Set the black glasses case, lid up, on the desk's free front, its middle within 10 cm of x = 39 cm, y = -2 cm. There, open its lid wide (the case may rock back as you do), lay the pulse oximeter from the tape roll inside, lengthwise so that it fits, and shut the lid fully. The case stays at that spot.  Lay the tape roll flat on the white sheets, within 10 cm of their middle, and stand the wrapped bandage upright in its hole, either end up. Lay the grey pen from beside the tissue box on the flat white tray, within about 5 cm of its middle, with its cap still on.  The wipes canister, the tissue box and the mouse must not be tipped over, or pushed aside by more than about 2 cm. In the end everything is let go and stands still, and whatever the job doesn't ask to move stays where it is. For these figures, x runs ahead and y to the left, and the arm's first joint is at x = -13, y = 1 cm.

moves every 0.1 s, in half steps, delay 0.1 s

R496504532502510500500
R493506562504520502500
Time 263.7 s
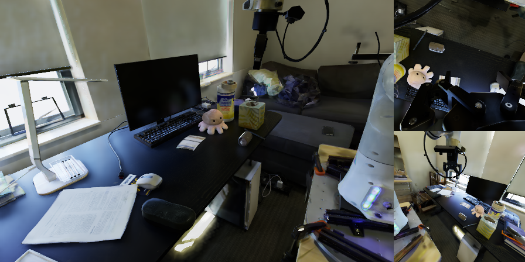C526 R550532428491600503467500406088e639450340

R484510615507536505500
R479512659509548505500
R473516688510556503500
R470520702510560503500
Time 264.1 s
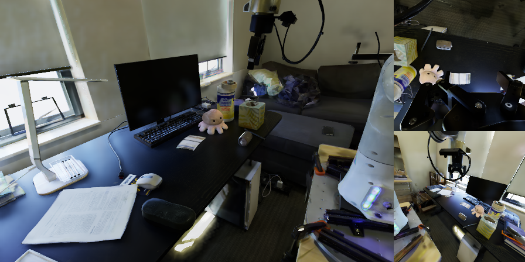C526 R549534441488599508452501412088e633448345

R465524707508562503495
R461524709508562503495
R460526711510564503485
R460528711509564505489
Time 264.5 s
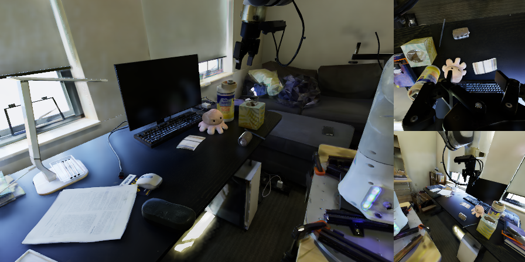C526 R547537468490598516428504431082e617445359

R460530711509562505475
R460532711509562505484
R460534713511562505464
R460538713511562505474
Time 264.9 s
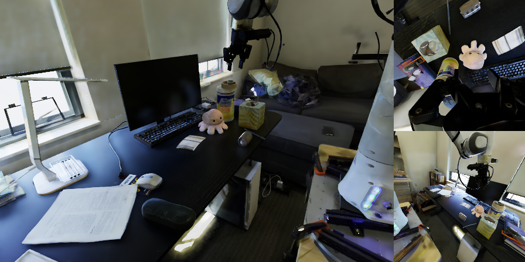C526 R543542495493597523410504457058e599449376

R460540713511562505467
R460542715513562506472
R464538699511556505483
R466536679509550505493
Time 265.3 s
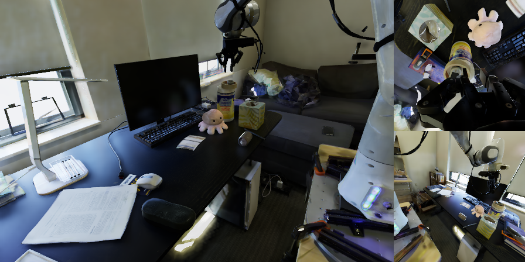C526 R539548526499595531401502490022e583462395

R471526638506538503500
R475514604504528502500
R480502566502518502500
R485494539500510502500
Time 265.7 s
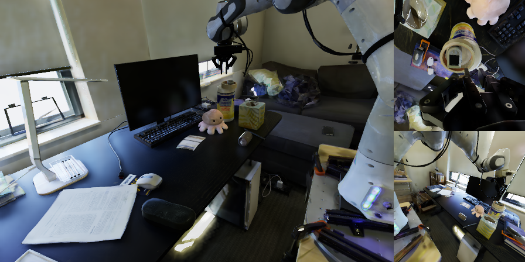C526 R537553541503594534400501505023e576475407

R491490521500506502500
R495490511
R497492508
R497494506
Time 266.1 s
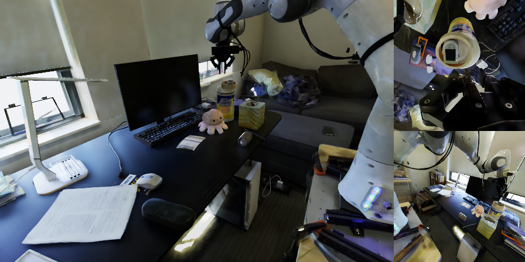C526 R535553544503594535400501507023e575479409

R499496506
R500498504
hold
hold
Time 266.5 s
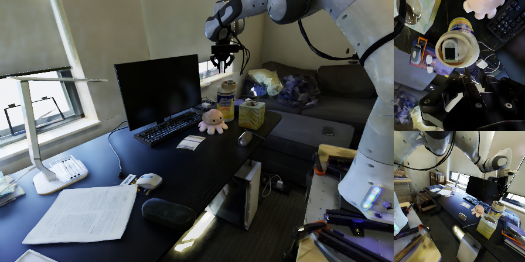C526 R535552545503594534400500509023e575480410

hold
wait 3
R498526496500502500500
R495554493500504500500
R495572493
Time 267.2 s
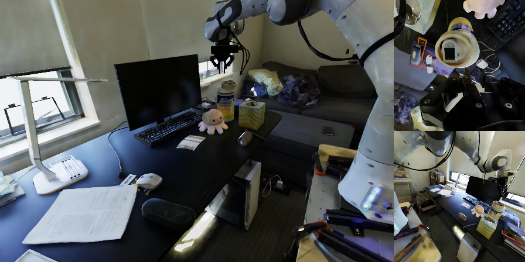C526 R535553545504594533400501509023e575481411

R495580495
R494574497
R494564497
R494554497
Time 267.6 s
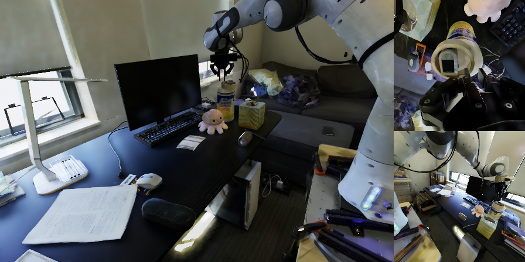C526 R535565545505595532401502511023e573485412

R495548495
R495532495
R495518493
R493508493
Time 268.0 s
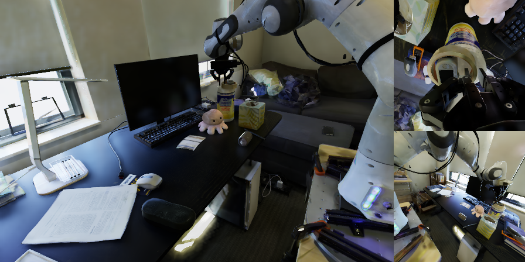C526 R535571545506595532401502511023e572486413

R493502493
R493502493
R493502493
R495502491
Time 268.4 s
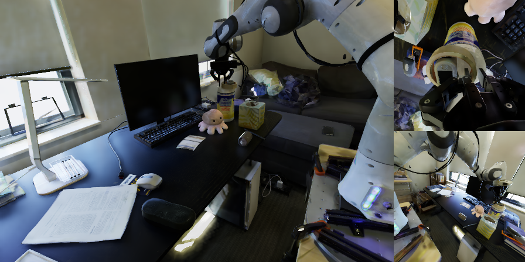C526 R535571546505594533401502511023e572487413

R499502490
R501498488
R503494490
R503496492
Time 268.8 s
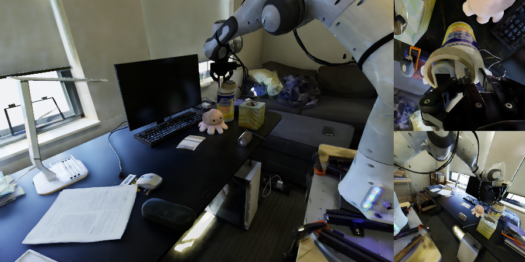C526 R534572545504594534401500511023e572486412

R502496496
hold
hold
hold
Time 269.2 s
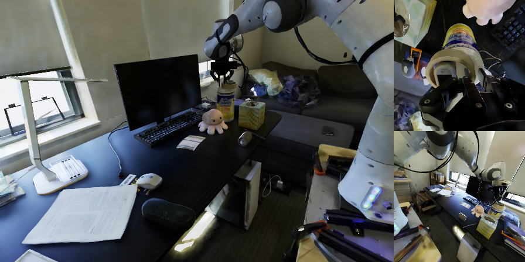C526 R535571544504594533401500511023e572485412

hold
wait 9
R500500504500500498478
R500500504500500498478
R500500504500500498480
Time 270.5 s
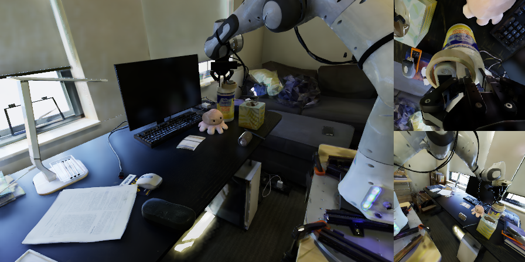C526 R535571544504594533401500511016e572484412

R500500504500500500490
R500500504500500500490
R500500504500500500491
hold
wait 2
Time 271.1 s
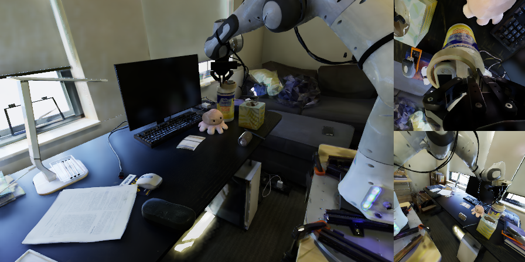C526 R535571544504594534401500510010e572485412

hold
R502474502
R502448500
R504424498
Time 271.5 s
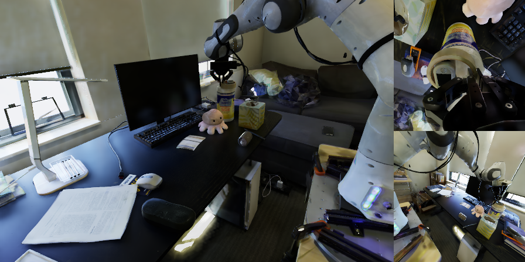C526 R534570545504594534401500510010e572485412

R505410493
R501402478
R496402463496498500491
R474430416494490499491
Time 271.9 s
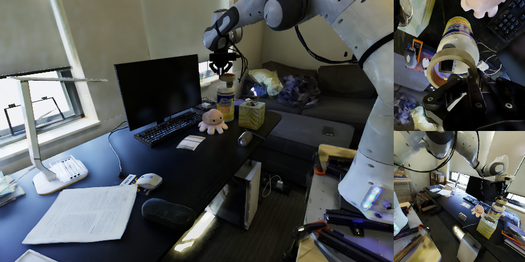C526 R533559546504593536401500510010e573483411

R453460373494482497491
R434490329494476497491
R427506302494472499491
R428516292494470501491
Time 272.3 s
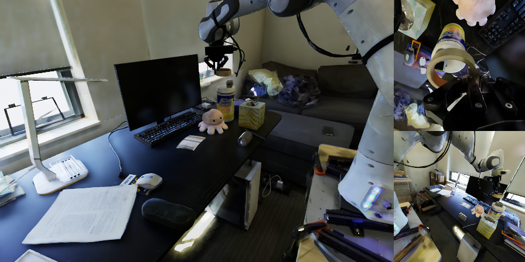C526 R524552535502593536400502502010e573475403

R435518289496468503491
R439522291496468503490
R438526293496468503490
R434532297496466503490
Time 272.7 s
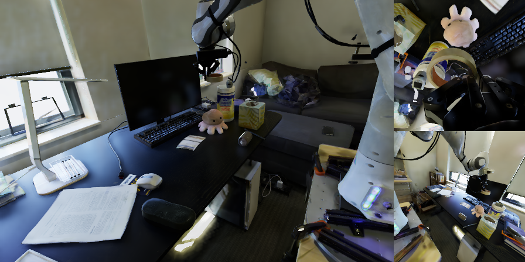C526 R509555510497594535401503485010e573464390

R431536302497466506490
R428540310497466506490
R428544316497466506490
R427544320498466504490
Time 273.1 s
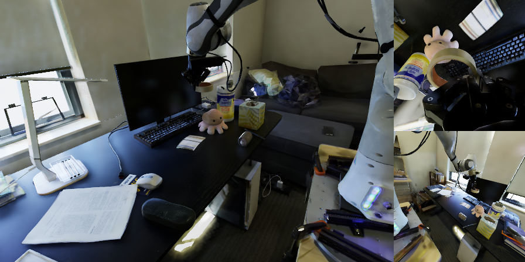C526 R494561485491594532406503466010e575459381

R427544324500466504490
R426544326500466504490
R426544330500466504490
R426544332498466504490
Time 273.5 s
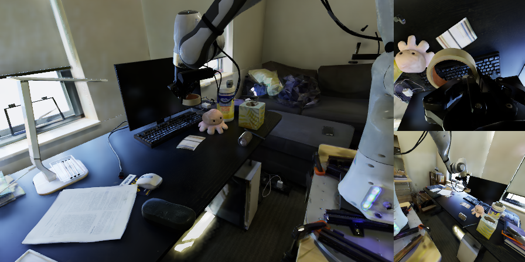C526 R479569461484594530414502448010e573458375

R425544336498466504490
R422546342500464502490
R420552345500464502490
R416556349502464502490
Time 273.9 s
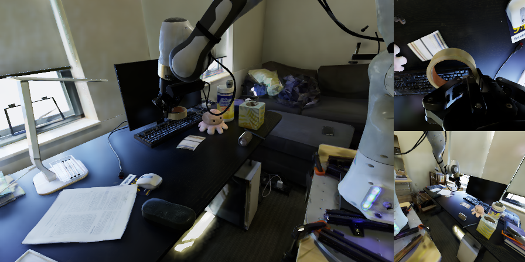C526 R465575436479594525425501434010e570459371

R411558352502464502490
R406560358502466502490
R398558361502466500490
R393560366502468500490
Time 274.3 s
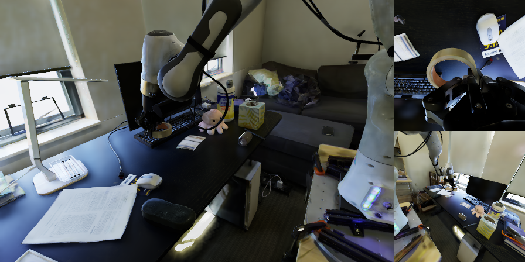C526 R451583413474594521438500421010e563463367

R387560368502470502490
R385564369502472502490
R383566369502474502490
R381568371502474502490
